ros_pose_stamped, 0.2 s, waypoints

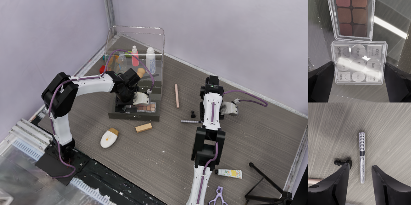R 462 -144 69, 23 -15 -96, -87 -47 -14, 34. L 337 219 46, 24 -10 -97, -88 -43 -18, 70. Camera -231 -288 1215, 47 28 -84, 51 -86 0
right_pose: {position: {x: 0.4624, y: -0.1437, z: 0.0690}, orientation: {x: 0.847, y: -0.513, z: 0.140, w: 0.003}}
right_gripper: {position: 0.0338}
left_pose: {position: {x: 0.3371, y: 0.2188, z: 0.0459}, orientation: {x: -0.836, y: 0.533, z: -0.130, w: 0.023}}
left_gripper: {position: 0.0702}

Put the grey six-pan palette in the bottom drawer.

right_pose: {position: {x: 0.4583, y: -0.1446, z: 0.0678}, orientation: {x: 0.847, y: -0.513, z: 0.136, w: 0.010}}
right_gripper: {position: 0.0333}
left_pose: {position: {x: 0.3325, y: 0.2235, z: 0.0401}, orientation: {x: -0.839, y: 0.530, z: -0.117, w: 0.030}}
left_gripper: {position: 0.0513}
